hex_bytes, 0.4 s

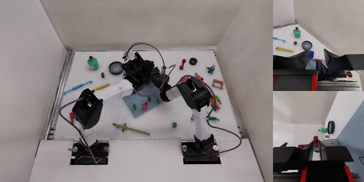R 18 823 629, -57 0 82, 1 100 0, 16. L -43 689 599, -51 7 86, 77 -41 49, 57. Camera 950, -1 87 50, 100 1 0

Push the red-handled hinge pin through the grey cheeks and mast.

78C8068177FF7FE801FFF7FE7F77FE8167FF803636
